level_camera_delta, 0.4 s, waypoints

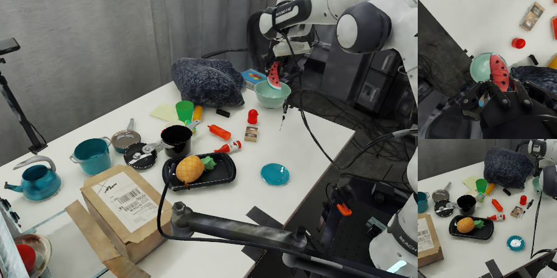R 272 563 1122, -4 99 14, -97 0 -24, 43. Camera 747, 0 64 77, 100 0 0

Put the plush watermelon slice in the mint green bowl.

R520546536498500500461
